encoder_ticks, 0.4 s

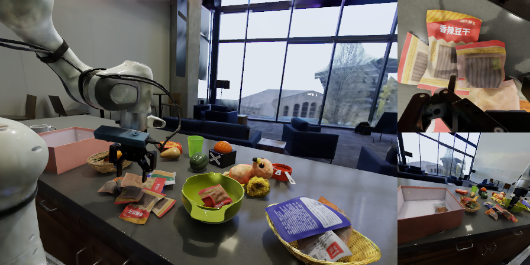R joints -3 -33 -7 -169 2 133 -25, 299 -33 90, -3 8 -100, -25 96 9, 82. Camera -127 -444 382, 89 39 -23, 41 -91 4
2015,1669,1967,130,2069,3563,1762,82

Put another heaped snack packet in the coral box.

2011,1692,1998,107,2059,3623,1792,81
